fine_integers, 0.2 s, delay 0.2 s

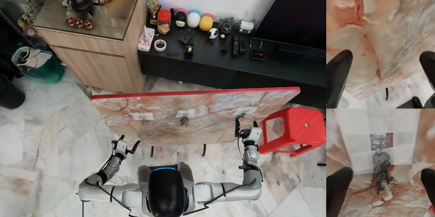R 308 -420 479, 96 -13 -26, -14 -99 -1, 75. L 277 186 359, 81 -37 -46, -41 -91 0, 75. Camera 53 17 1440, 35 -2 -94, -5 -100 0
30762,-42001,47937,24261,-1765,18626,7460,27697,18592,35921,24532,-5247,14973,7460

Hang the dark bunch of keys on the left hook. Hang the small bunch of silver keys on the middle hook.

30742,-41998,47916,24256,-1767,18634,7460,29637,12757,42442,22247,-2698,19757,7460
